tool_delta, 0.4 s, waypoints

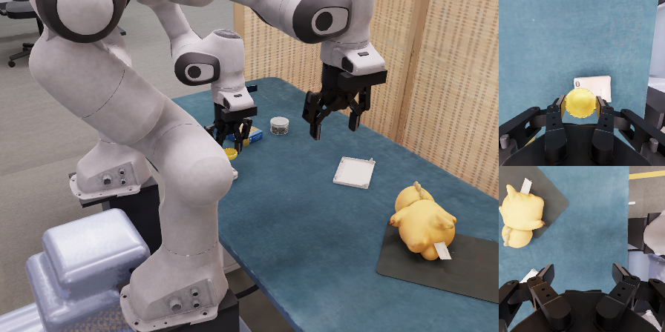R 175 488 939, -2 100 2, -90 0 -43, 85. L -59 701 1238, -1 100 0, -88 -1 -47, 43. Camera 786, 0 52 85, 100 0 0

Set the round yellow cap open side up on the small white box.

L501514519500500500460
